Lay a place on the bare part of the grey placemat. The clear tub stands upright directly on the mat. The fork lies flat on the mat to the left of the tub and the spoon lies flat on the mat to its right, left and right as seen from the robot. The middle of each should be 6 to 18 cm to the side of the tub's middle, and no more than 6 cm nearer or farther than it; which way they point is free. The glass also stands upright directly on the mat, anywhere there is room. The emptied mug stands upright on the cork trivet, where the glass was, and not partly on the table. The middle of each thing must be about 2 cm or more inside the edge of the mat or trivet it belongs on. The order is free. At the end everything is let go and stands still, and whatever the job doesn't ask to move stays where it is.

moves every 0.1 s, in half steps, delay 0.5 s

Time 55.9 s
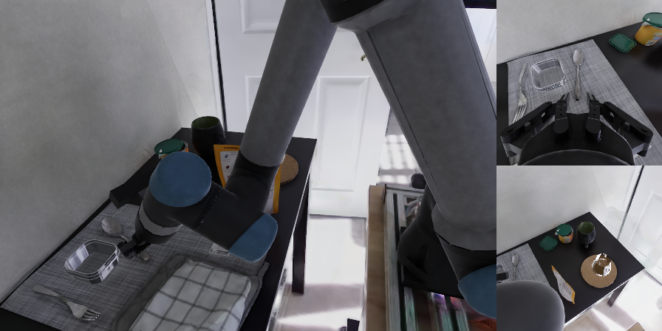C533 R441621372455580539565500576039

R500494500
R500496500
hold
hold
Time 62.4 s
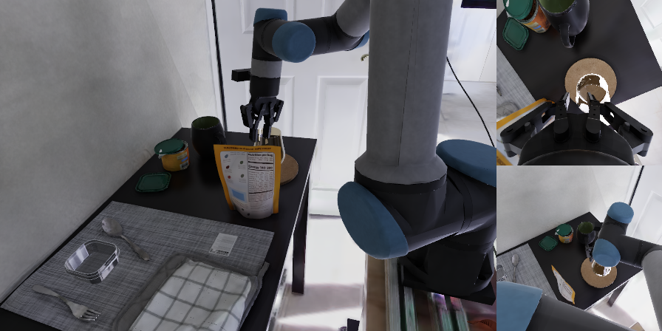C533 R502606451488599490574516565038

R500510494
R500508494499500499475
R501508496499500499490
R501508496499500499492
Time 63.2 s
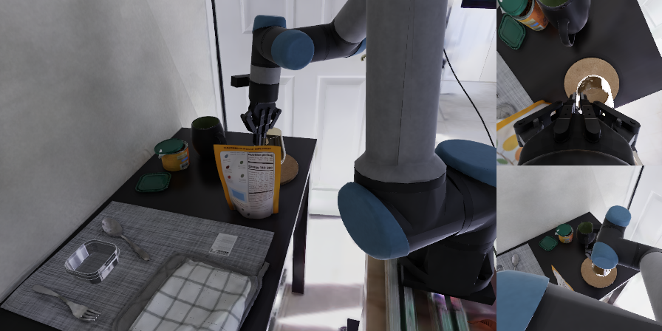C533 R501609450488599490575516565008

R501506496
R501506496
R501494496
R501482496
R501470496
R503460497
R501452499
R501456501
R501466501
R500476503
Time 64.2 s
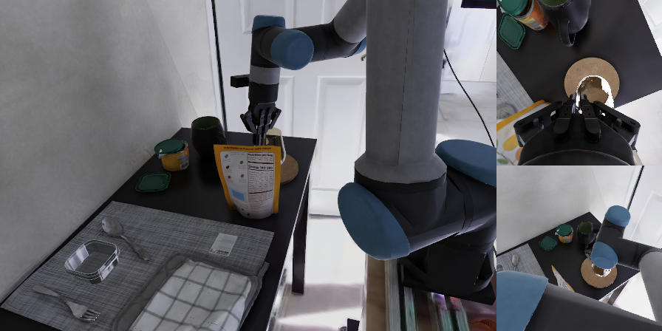C533 R501608450488599490575516565008

R500484503
R500488503
R500490503
R500492503
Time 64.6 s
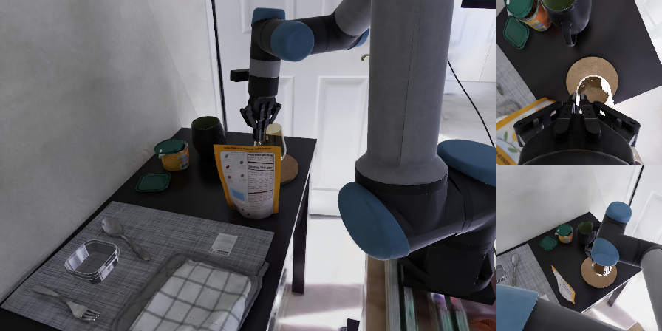C533 R501604449489599489575516565008

R500492503
R500494503
hold
hold
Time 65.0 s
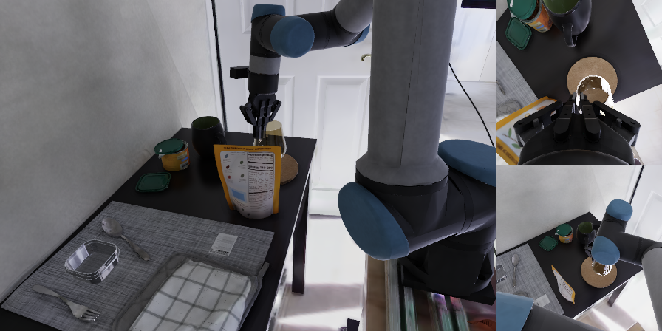C533 R501603449489599489575516565008

hold
R483502495500496500492
R434502480500490500492
R363502454500478500492
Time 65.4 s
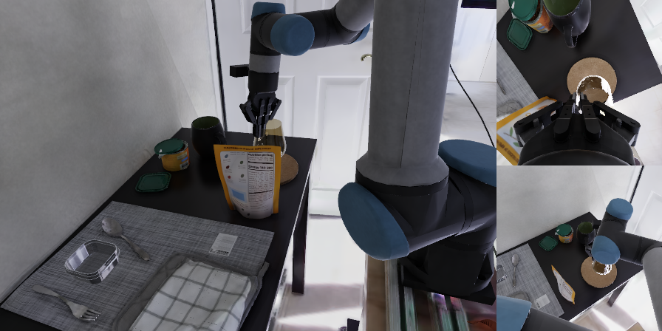C533 R501602450489599490575515565008

R283504413500466500492
R310506419500470500492
R262508374500462500492
R321510396497472500492
R280514346497464500492
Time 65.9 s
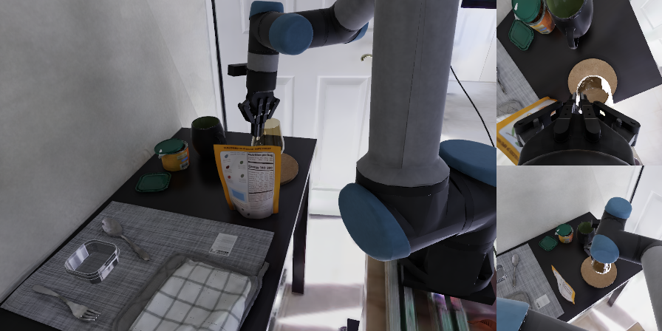C533 R497601449489599490573515567008

R331514376497474500492
R299518326499466499492
R348516361499474499492
R332520322499470499492
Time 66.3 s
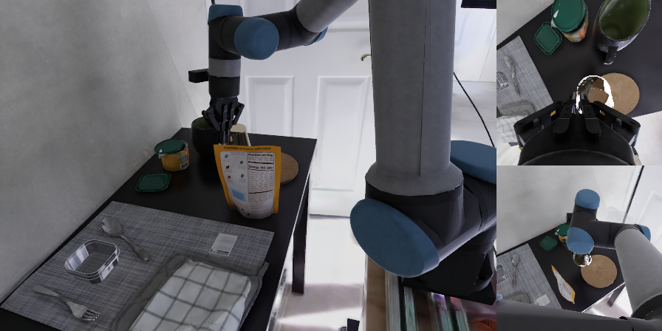C533 R472601438490599489563515576008

R339522309499470499492
R364522324499474499492
R402518368499480499492
R442514413499488499492
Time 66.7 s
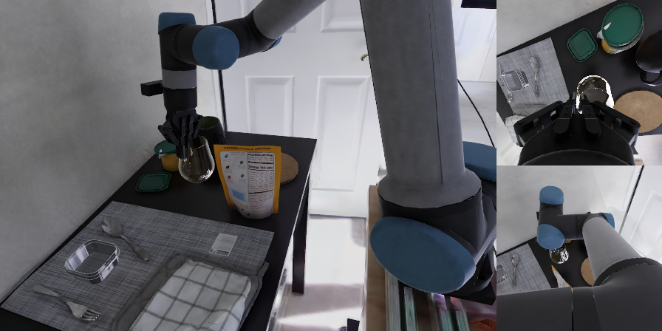C533 R449602421491599487552515584008

R470512450499494499492
R486510474
R494510486
R497510492
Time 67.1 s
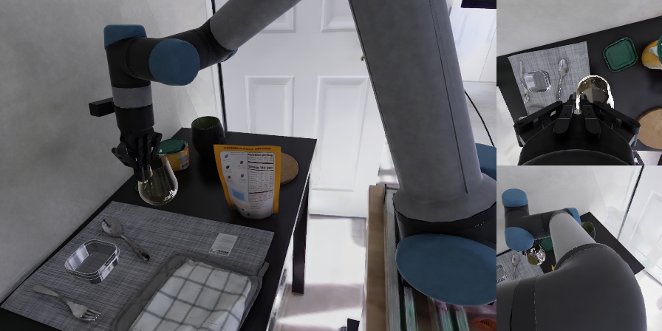C533 R431603401493599486543515589008

R498508493
R500506497
hold
hold
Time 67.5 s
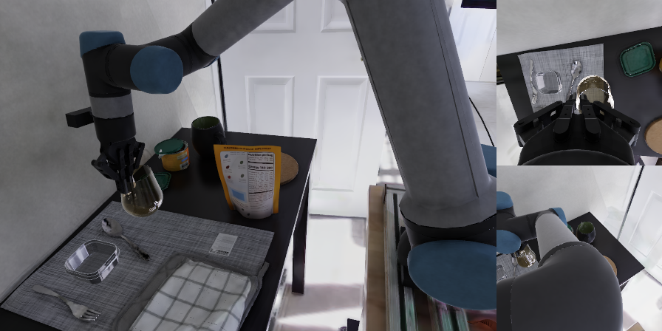C533 R427604396494599486540515590008

hold
hold
hold
R501510501
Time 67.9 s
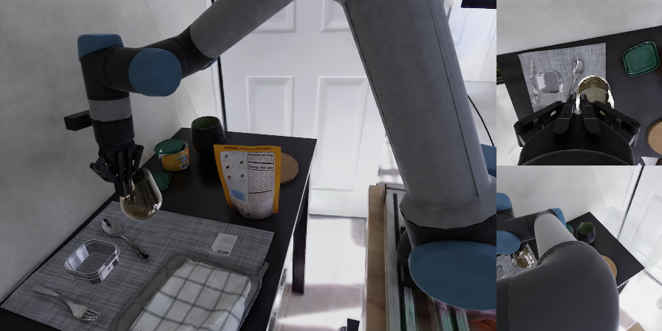C533 R427605395494599486540516590008

R501522501
R501534501
R500534500
R500530500
R500526500
R500522500
R500520500
